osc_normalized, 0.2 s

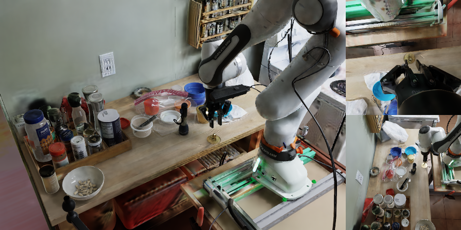R 249 77 87, -19 1 -98, 13 99 -2, 33. Camera -549 781 915, 68 -42 -60, -53 -85 0

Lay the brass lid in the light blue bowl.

[-0.003, -0.004, -0.105, -0.004, 0.006, 0.101, 0.24]
